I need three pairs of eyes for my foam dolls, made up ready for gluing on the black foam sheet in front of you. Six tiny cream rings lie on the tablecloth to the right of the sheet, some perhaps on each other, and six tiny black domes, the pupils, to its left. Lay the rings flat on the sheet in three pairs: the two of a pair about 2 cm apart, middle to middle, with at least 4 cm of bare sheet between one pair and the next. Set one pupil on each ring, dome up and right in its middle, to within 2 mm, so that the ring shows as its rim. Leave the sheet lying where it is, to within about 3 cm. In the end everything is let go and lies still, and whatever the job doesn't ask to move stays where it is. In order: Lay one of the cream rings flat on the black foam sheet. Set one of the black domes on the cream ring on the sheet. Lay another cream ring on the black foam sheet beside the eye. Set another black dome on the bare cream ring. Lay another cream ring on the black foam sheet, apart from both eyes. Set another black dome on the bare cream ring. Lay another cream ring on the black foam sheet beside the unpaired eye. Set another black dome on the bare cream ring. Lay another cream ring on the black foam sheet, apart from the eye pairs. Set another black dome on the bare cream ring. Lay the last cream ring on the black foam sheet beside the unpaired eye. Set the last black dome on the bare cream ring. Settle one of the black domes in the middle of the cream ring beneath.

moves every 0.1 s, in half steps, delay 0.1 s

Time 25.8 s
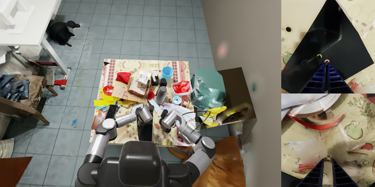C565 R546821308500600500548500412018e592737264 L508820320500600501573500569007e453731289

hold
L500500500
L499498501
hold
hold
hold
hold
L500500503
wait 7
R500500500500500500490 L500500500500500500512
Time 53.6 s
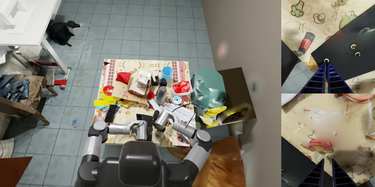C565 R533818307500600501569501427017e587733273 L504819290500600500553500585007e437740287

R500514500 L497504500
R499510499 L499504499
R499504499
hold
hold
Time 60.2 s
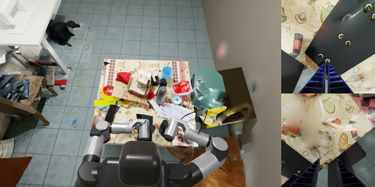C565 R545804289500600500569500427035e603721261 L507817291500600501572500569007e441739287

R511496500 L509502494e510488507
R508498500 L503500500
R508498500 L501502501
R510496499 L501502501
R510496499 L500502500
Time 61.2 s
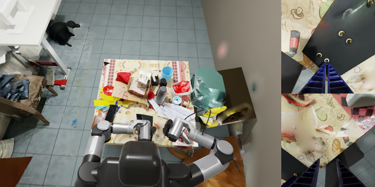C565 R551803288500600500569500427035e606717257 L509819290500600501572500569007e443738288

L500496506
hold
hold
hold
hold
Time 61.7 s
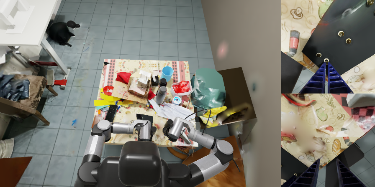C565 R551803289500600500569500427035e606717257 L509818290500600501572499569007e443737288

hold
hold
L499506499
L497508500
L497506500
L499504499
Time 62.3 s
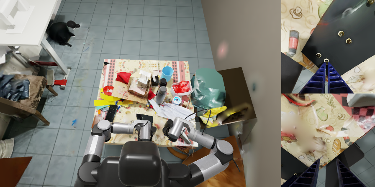C565 R551803289500600500569500427035e606717257 L509819290500600501572499569007e443737288

hold
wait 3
L500500500500500500513
L500500500500500500513
L500500500500500500507
hold
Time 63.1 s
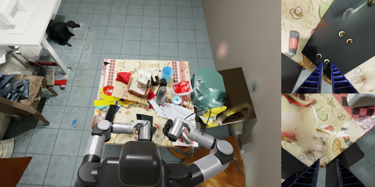C565 R551803289500600500569500427035e606717257 L509819290500600501572499569019e443737288

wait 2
L500492500
L500484500
L497478520
L494478540
L488484562
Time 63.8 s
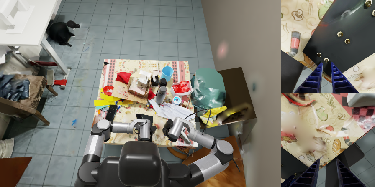C565 R551803289500600500569500427035e606717257 L508817292500600500573500569019e443736289

L488490571
L488492568
L489496566
L489500564
L491500554
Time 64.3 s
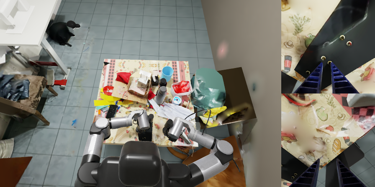C565 R551803289500600500569500427035e606717257 L504816309500600501573500568019e442733291

L495498541
L500496523
L501502518
L501506518
L498504521
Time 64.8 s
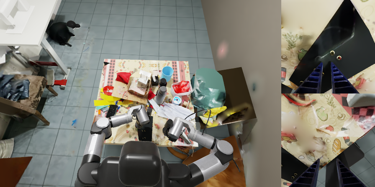C565 R551803289500600500569500427035e606717257 L503817317500600501573500569019e444731291

L500502517
L503502514
L504500510
L503502506
L504506501
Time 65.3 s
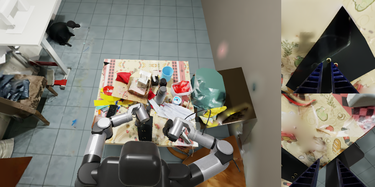C565 R551803289500600500569500427035e606717257 L502818320499600501572500569019e446732291

L503508500
L501508499
L500504500
hold
hold
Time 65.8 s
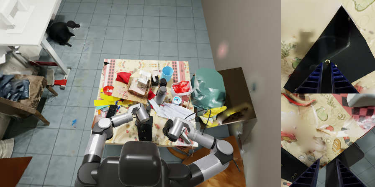C565 R551803289500600500569500427035e606717257 L503820320500600501572499569019e446732291

hold
L501500499499500499489
L501500499499500499489
L500500500500500500495
hold
hold
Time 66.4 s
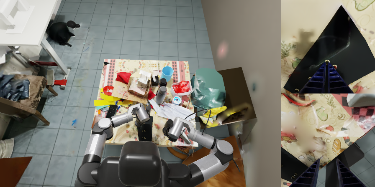C565 R551803289500600500569500427035e606717257 L503820320500600501573500569007e446732291

hold
L500492500500500500508
L500484500
L501484501
L503490503
L501494504
L501494504
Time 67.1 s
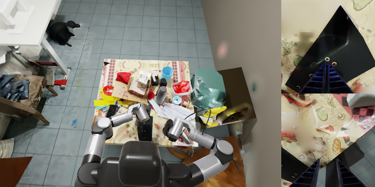C565 R551803289500600500569500427035e606717257 L503818320500600501572500569007e446731291

L500500503
L501508501
L503508500
L499504499
L499502499
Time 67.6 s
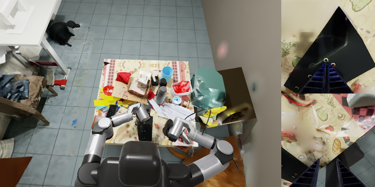C565 R551803289500600500569500427035e606717257 L503818321500600501572499569007e447731291

hold
hold
L497506500
L496510499
L497506500
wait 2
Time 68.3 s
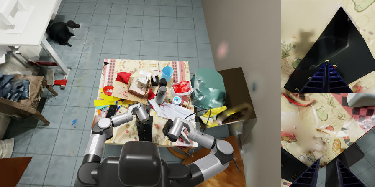C565 R551803289500600500569500427035e606717257 L502819320500600501572500569007e446732291

hold
hold
hold
L503500500
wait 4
L500500500500500500514
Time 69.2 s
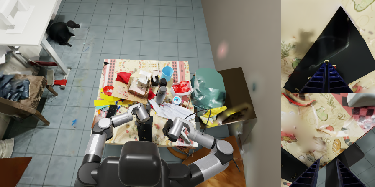C565 R551803289500600500569500427035e606717257 L503819320500600501572500569007e447732291

L500500500500500500513
L500500500500500500507
hold
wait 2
L500492500
L500484500
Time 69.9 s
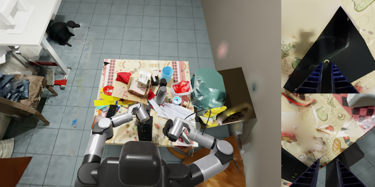C565 R551803289500600500569500427035e606717257 L503819320500600501573500569019e446732291

L494468494
L492454489
L489448483500502500517
L488446479500502500517
L493468487500500500508
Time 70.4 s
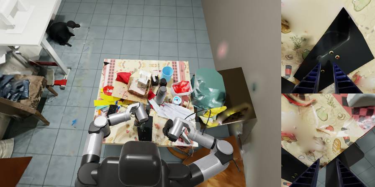C565 R551803289500600500569500427035e606717257 L500810318500600500572500569031e442728293

L500490497
hold
hold
hold
hold
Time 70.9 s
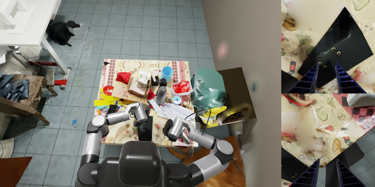C565 R551803289500600500569500427035e606717257 L500807317500600501573500569035e439727293

hold
hold
hold
hold
hold
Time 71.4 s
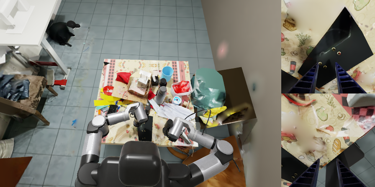C565 R551803289500600500569500427035e606717257 L500807317500600501573500569035e439727293

hold
hold
hold
hold
hold
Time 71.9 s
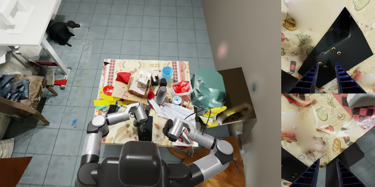C565 R551803289500600500569500427035e606717257 L500807317500600501573500569035e439727293

done
